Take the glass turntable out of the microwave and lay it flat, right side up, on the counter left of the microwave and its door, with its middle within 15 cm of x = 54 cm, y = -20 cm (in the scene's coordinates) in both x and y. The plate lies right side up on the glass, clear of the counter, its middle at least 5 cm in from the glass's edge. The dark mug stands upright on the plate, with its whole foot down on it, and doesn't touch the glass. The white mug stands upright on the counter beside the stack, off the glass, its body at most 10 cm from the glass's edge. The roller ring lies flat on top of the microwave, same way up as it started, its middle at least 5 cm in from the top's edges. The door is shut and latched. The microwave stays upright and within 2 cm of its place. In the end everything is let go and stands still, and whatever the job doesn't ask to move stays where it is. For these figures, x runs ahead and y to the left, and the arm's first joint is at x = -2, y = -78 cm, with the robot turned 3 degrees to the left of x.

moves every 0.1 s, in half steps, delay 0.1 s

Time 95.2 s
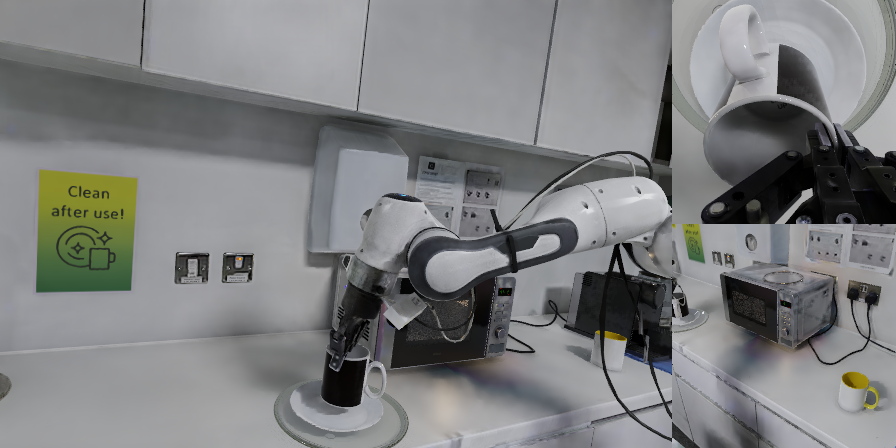C505 R508591443477597512452499412007e640512415

R488526499
R489522501
R490518502
R490518502
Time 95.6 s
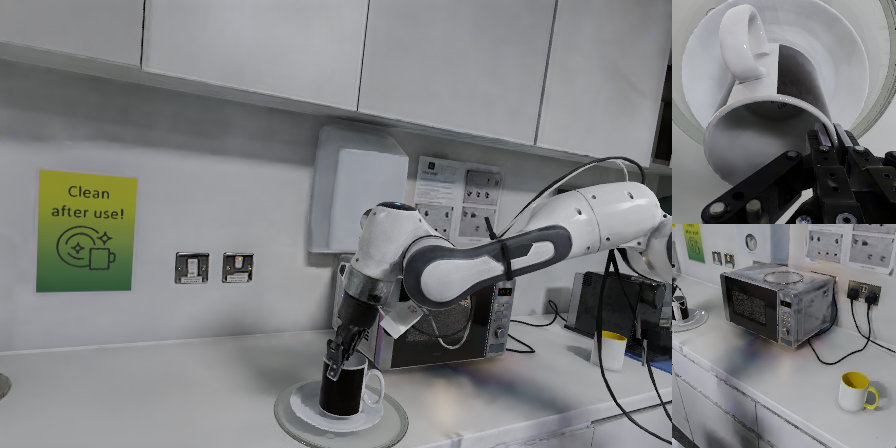C505 R507595442478597511453500412007e639514415

R490518502
R490520502
R490516502
R493512503
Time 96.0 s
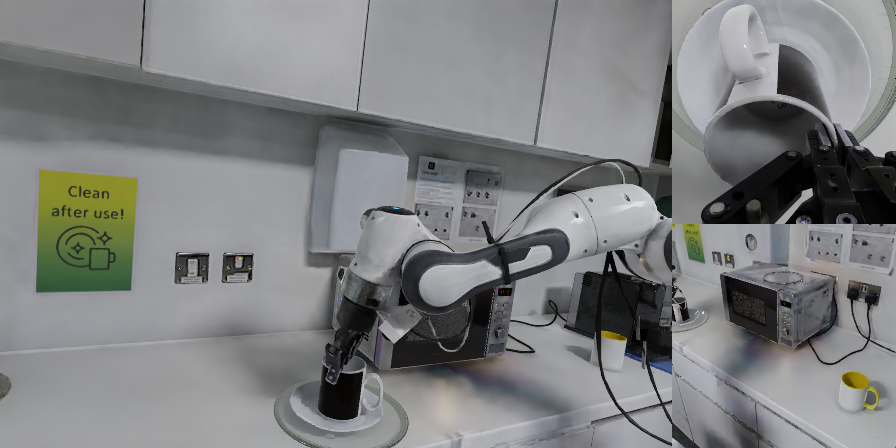C505 R507597442478597511453500412007e638515415

R493506503
R495504503
R495504503
R495504503
R495504503
